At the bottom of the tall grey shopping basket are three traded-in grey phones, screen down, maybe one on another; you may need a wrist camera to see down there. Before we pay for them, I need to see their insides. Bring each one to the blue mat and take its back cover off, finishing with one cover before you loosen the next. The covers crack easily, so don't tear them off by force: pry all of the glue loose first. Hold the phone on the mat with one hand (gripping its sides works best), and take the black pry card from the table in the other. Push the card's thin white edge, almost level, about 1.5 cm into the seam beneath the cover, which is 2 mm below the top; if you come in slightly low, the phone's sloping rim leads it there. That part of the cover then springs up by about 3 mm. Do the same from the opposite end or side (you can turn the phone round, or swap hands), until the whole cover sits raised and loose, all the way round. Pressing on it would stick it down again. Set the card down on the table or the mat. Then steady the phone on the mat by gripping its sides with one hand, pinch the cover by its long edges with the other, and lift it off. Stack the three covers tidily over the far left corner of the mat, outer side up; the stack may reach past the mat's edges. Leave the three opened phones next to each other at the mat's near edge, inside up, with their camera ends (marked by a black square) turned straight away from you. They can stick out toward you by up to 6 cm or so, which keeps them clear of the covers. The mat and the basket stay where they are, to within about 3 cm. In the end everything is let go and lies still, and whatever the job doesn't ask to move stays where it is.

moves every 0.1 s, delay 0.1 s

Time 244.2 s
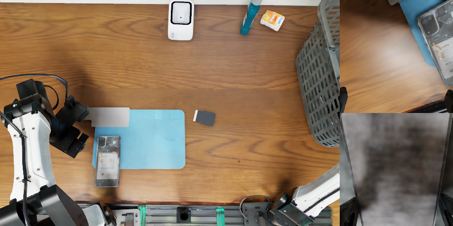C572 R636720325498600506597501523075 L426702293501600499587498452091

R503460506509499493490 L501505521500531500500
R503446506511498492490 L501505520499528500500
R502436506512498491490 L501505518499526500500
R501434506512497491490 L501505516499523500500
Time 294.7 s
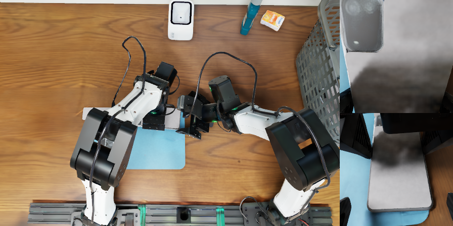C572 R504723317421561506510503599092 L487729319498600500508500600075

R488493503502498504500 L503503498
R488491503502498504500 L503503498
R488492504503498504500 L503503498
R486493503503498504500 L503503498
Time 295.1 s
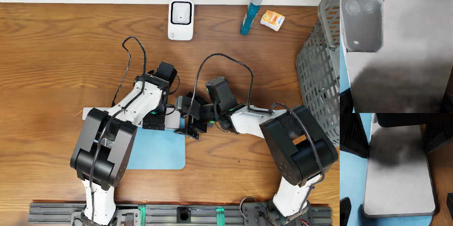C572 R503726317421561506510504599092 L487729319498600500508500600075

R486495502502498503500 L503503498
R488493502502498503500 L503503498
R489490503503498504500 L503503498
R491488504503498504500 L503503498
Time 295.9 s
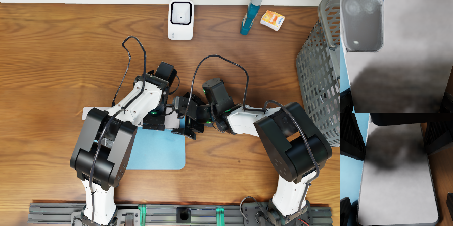C572 R501728318421560506510503599092 L487729319498600500508500600075

R494491500502498503500 L503503498
R496492499501498502500 L503503498
R498494499 L503503498
R498494500 L503503498
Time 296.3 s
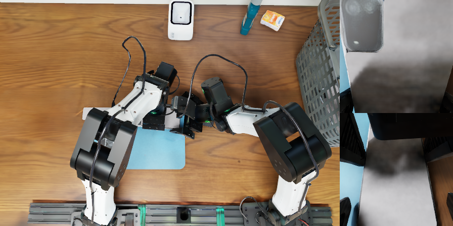C572 R500727318420559506509502600092 L487729319498600500508500600075

R499496499 L503503498
R499496500 L503502498
R500497500 L503503498
R500496501 L503503498
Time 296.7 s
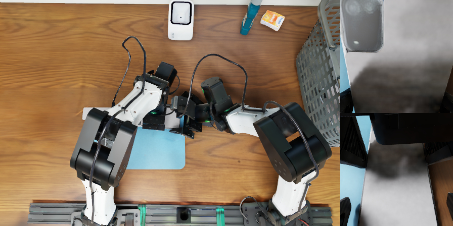C572 R499726318419559505508503600092 L487729319498600500508500600075

R500496501 L503503498
R500497501 L503503498
L503503498
L503503498
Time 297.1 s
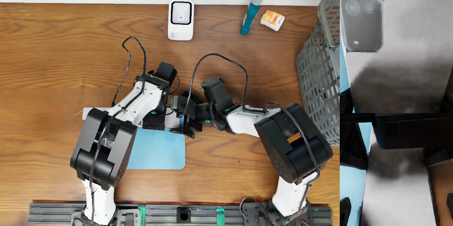C572 R499725318419558505508502600092 L487729319498600500508500600075

L503503498
R500501500500500500490 L503503498
R500501500500500500490 L503503498
R500501500500500500472 L503503498
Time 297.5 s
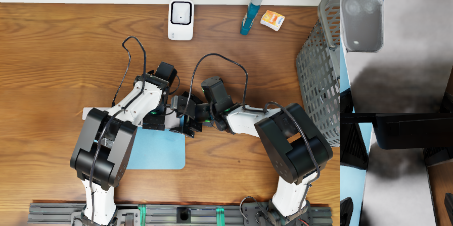C572 R499725318419558505508502600088 L487729319498600500508500600075

R500501500500500500477 L503503498
R500501500500500500489 L503503498
R500501500500500500492 L503503498
R500501500500500500492 L503503498
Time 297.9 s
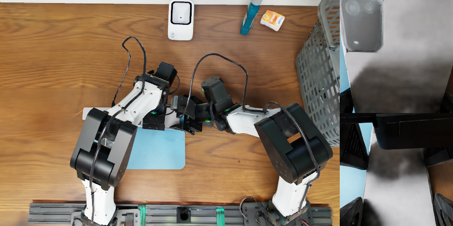C572 R499725318419558505508502600068 L487729319498600500508500600075

R500501500500500500492 L503503498
L503503498
L503503498
L503503498
L503503498
L503503498
L503503498
L503503498
L503503498
L503503498
L503503498
R500496501501500501490 L503503498
R499491502502500501490 L503503498
R499487503503500502490 L503503498
R498483504504500502490 L503503498
R499480504505500503490 L503503498
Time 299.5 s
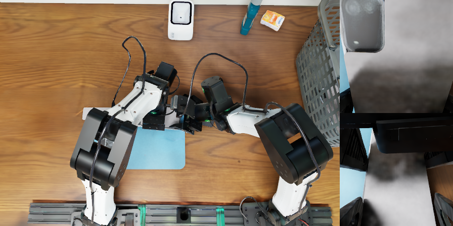C572 R499725318419558506508501600068 L487729319498600500508500600075

R501479504505500503490 L503503498
R514483502502500502490 L503503498
R528488498500500500490 L503503498
R538492496499500499490 L503503498
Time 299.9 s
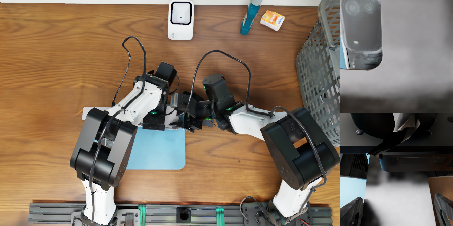C572 R500719319417556507507498600068 L487729319498600500508500600075

R543494494499500499490 L503503498
R544495493499500499490 L503503498
R543495493499499500490 L503503498
R543492494 L503503498
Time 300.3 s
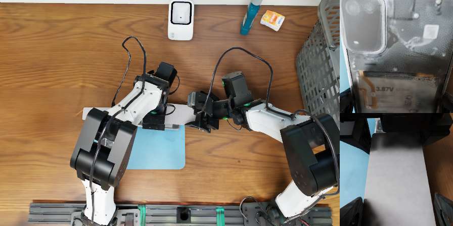C572 R513718318419558506509502600068 L487729319498600500508500600075

R543489495501498500490 L503503498
R541481497503498501490 L503503498
R536473502506497502490 L503503498
R529469507509497503490 L503503498
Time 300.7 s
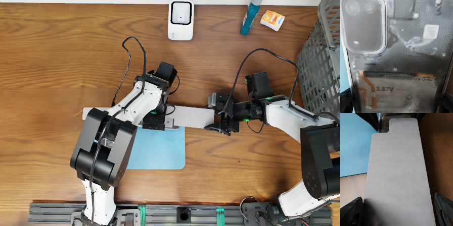C572 R528716315420560503510510599068 L487729319498600500508500600075

R529467508509497503490 L504490502503499498490
R532468506507497502490 L506477505506499496490
R523476507508497502490 L507464507510501494490
R511484507510497502490 L507452509514503493490
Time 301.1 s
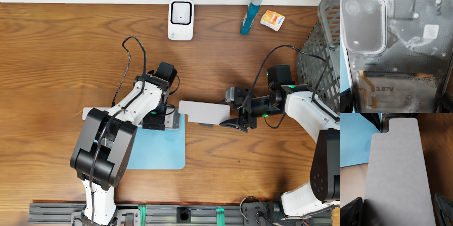C572 R538708317420559503510508599068 L487729319498600500508500600075

R503491503506497502490 L505452504513510493490
R501492500503499502490 L502458498510518494490
R501493501 L498472489506523496490
R501494501 L495479485504526497490
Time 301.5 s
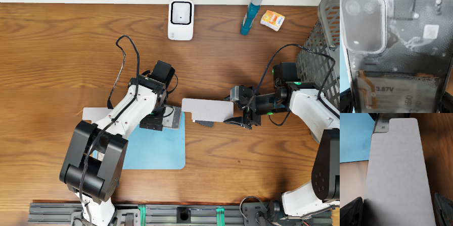C572 R539706318419559504507502600068 L487721318503600506518493598075

R501495500 L495480484503527497490
R501496500 L495479485504528497490
R501498500 L496479485504528497490
L495480484504528498490
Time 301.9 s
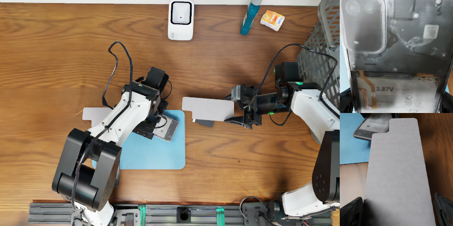C572 R540705318418557505507501600068 L484722312504600503542496590075

L495481484504528498490
L495481484504528498490
L494482483504528498490
L494482484504528498490
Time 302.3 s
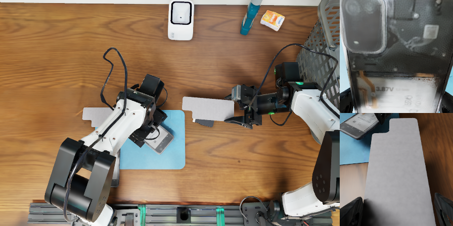C572 R540705318418557505507501600068 L481721305504600499565498576075

L494483483504528499490
L494484484504528499490
L494485484504528499490
L493485484505529499490
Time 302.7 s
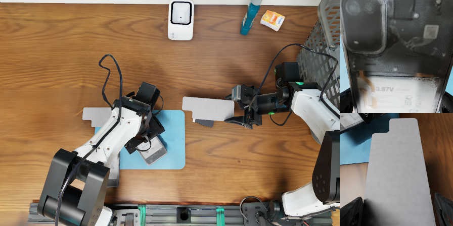C572 R540705318418557505507501600068 L478721299503600496581499559075

L493485484505529499490
L493486484505529500490
L493487484505528500490
L492488484506528501490
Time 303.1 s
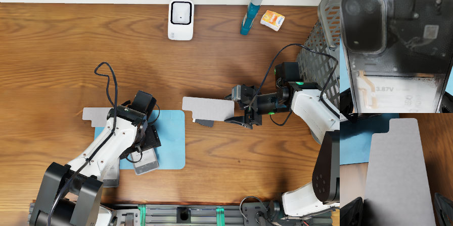C572 R540705318418557505507501600068 L475721291503600494595499531075

L492493487506526501490
L493498489506524502490
L496504494506518501490
L499506501507512500490
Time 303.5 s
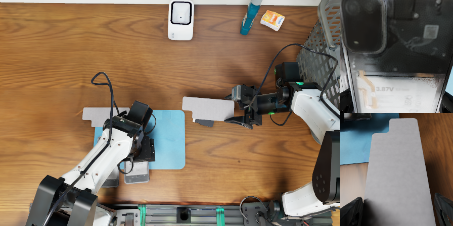C572 R540705318418557505507501600068 L472723284500600493600500509075

L501501505507507500490
L501500506505504500490
L502500506505502500490
L502502505504502500490
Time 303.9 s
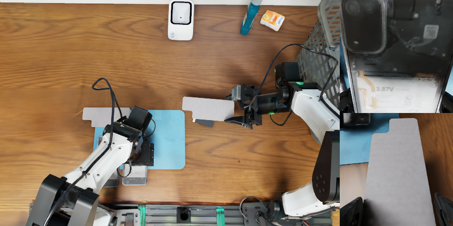C572 R540705318418557505507501600068 L472726284501600495600499502075

L501502503503501501490
L501500504503501501490
L501500504504501500490
L501502503504501501490
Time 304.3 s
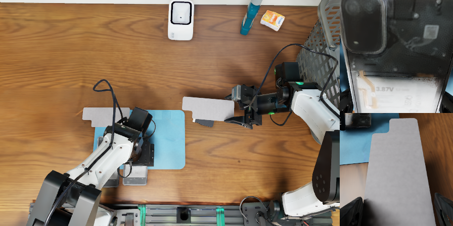C572 R540705318418557505507501600068 L472728284501600495600499502075

L500501501503501501490
L500500501
hold
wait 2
L500500501502501501514
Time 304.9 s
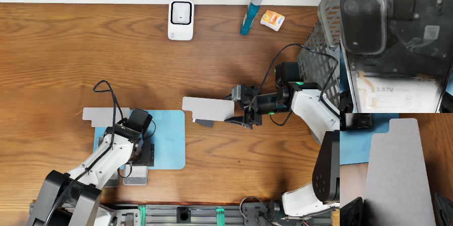C572 R540705318418557505507501600068 L472729284501600496600499501075

L500500501502501501509
L500500501502501501506
L497500502502500502500
L497500501
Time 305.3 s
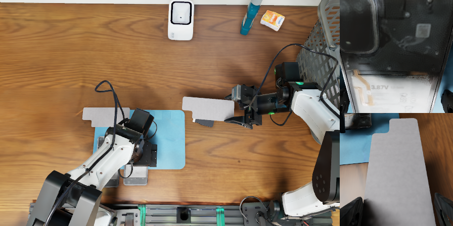C572 R540705318418557505507501600068 L473729284502600497600498500084

L497500502
L497500502
R485502500 L497500501
R470504501500499500490 L497500501
R471506497 L497500502
R468511490492500500490 L499492505506500500500
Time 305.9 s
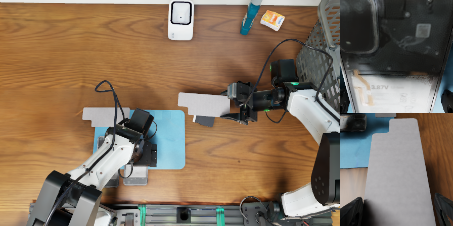C572 R535703321418556507506495600068 L473729284502600497600498500084

R466515491492502499490 L501483509511500498500
R461516491492501499490 L502477513514500497500
R460518489490502498490 L503469517517500495500
R460520491490503498490 L504466519518500495500
